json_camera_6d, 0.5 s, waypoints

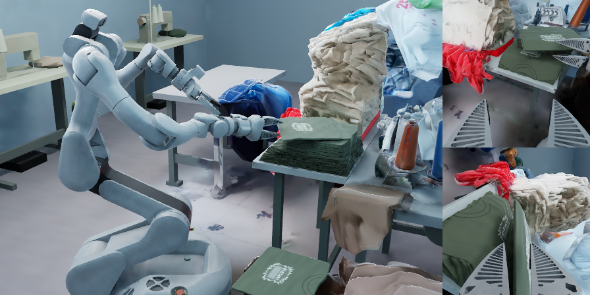R 237 -81 2141, 79 0 62, 27 -90 -33, 47. L -15 -172 2291, 76 61 21, -2 35 -94, 119. Base. Camera 806, 0 -94 -34
{"right": {"position": [0.237, -0.081, 2.141], "rotation": [-0.558, -0.425, 0.712, 0.267, -0.905, -0.332], "gripper": 0.047}, "left": {"position": [-0.015, -0.172, 2.291], "rotation": [0.649, -0.707, -0.281, -0.022, 0.352, -0.936], "gripper": 0.119}, "base": [0.000, 0.000, 0.000]}

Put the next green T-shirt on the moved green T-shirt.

{"right": {"position": [0.250, -0.094, 2.141], "rotation": [-0.575, -0.389, 0.720, 0.196, -0.920, -0.340], "gripper": 0.026}, "left": {"position": [-0.015, -0.172, 2.291], "rotation": [0.649, -0.706, -0.281, -0.021, 0.353, -0.935], "gripper": 0.119}, "base": [0.000, 0.000, 0.000]}
